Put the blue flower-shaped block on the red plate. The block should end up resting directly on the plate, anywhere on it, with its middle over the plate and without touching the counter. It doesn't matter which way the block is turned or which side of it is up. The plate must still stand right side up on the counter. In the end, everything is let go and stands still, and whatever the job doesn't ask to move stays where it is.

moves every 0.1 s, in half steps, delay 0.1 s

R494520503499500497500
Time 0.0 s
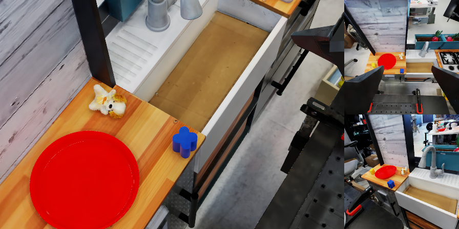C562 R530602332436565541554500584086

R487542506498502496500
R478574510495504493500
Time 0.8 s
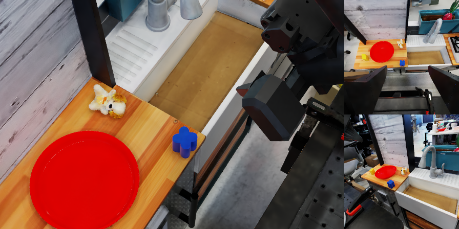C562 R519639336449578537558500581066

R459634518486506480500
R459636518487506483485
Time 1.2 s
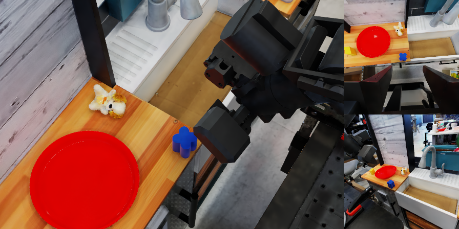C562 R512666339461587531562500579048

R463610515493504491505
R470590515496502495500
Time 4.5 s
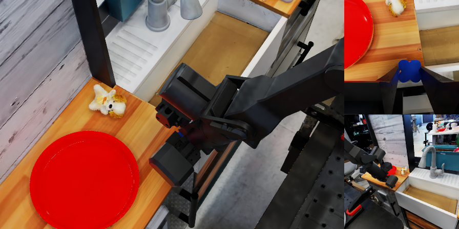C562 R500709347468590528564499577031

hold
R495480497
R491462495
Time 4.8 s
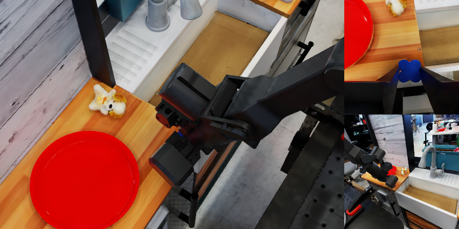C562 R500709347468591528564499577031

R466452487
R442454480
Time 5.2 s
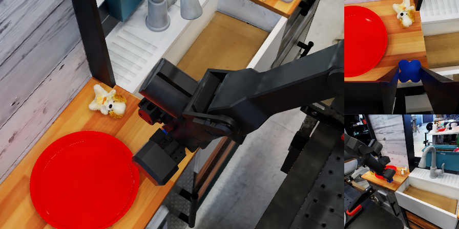C562 R492701344468591528563499577031

R388486453500488500490
R387494455500488500490
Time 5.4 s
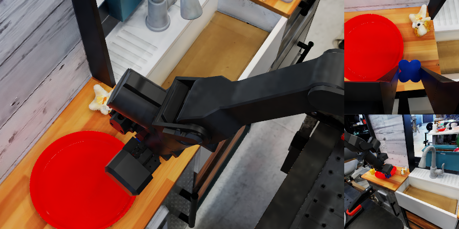C562 R481699339467590527560499580031

R400508460500492500490
R412514464
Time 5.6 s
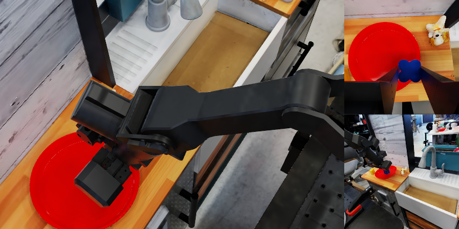C562 R470700335466591525557498582031

R440524476
R459528483
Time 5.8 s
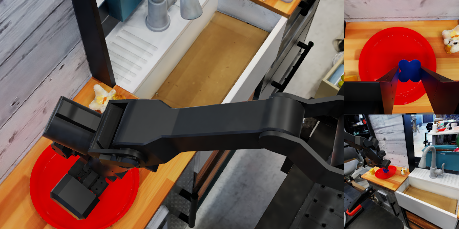C562 R462702331466591525556498583031

R482526492
R490520497
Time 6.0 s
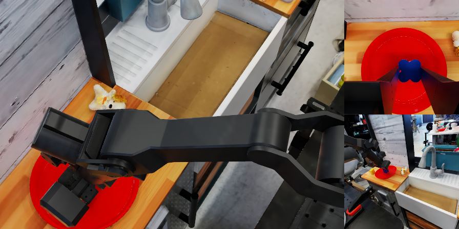C562 R460706330466591525556498583031

R496510500
R496504502
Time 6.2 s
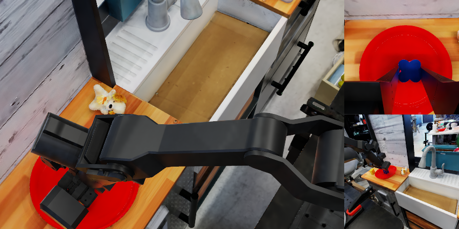C562 R459707330465590525556498583031

hold
hold
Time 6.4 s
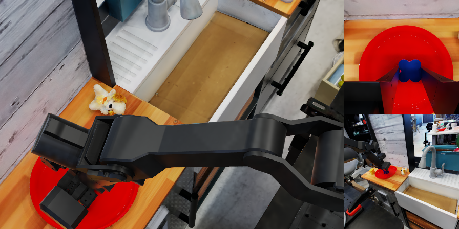C562 R459708330465590525556499583031

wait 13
R502500501500500500524
R501500498500500500524
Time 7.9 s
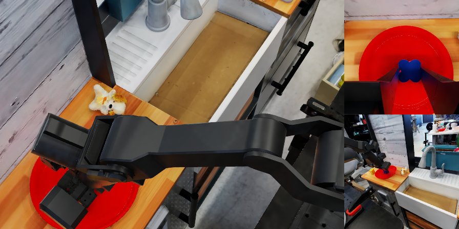C562 R459708330465590525556499583031

R504490498500500500536
R506478497500500500517
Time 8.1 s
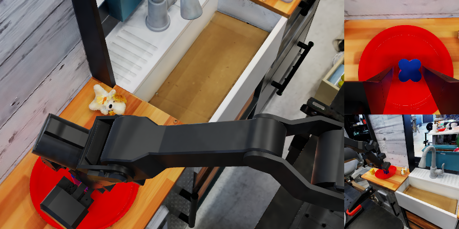C562 R459708330465590525556498583056

R514454492500500500518
R517434487500500500513
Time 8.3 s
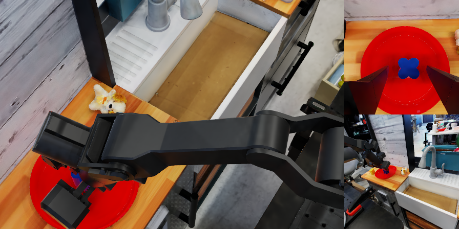C562 R460705329465590525556498583070

R518428485500500500513
R517430487
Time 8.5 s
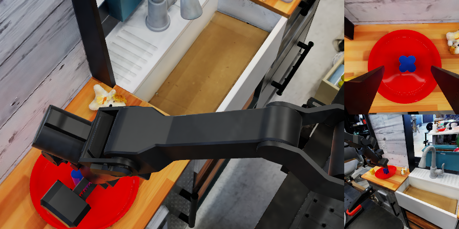C562 R461698328465590525556498583083

R512448491
R509464493
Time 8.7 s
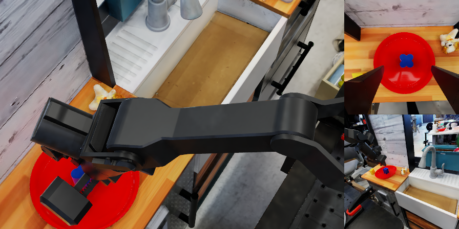C562 R463691327465590525556498583084

R506484497
R504496498
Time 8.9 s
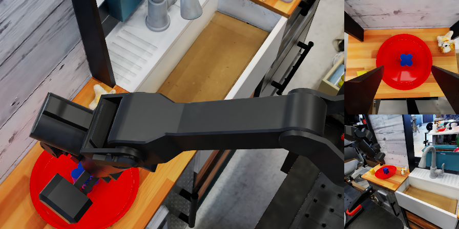C562 R463688327465590525556498583084

hold
hold
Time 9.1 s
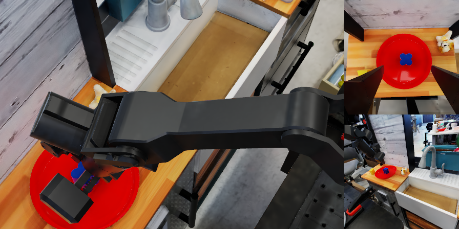C562 R464688326465590525556498583084

hold
hold
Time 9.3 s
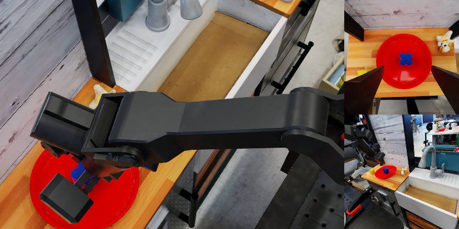C562 R464688326465590525556498583084

hold
hold
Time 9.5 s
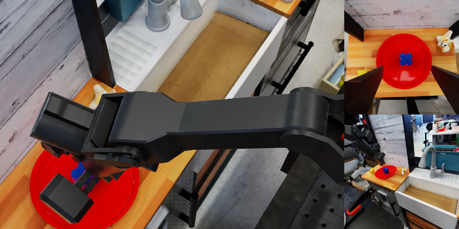C562 R464688326465590525556498583084

hold
hold
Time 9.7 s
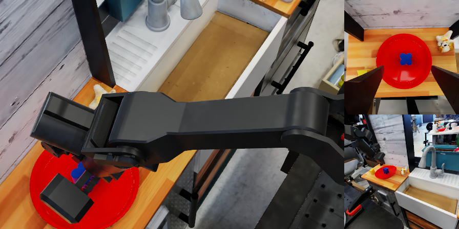C562 R464688326465590525556498583084

hold
hold
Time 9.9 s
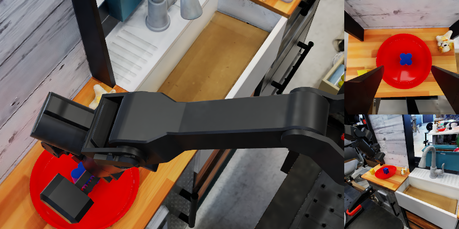C562 R464688326465590525556498583084

hold
hold
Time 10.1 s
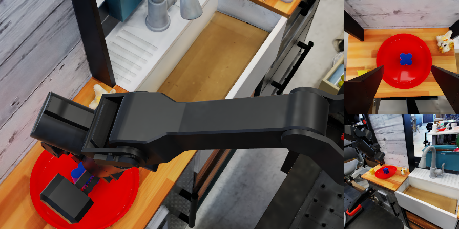C562 R464688326465590525556498583084

hold
hold
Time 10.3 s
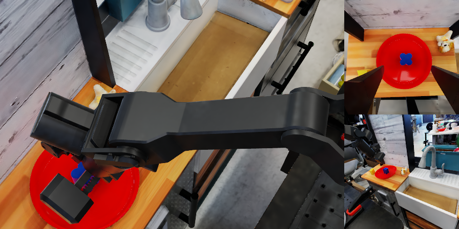C562 R464688326465590525556498583084

done
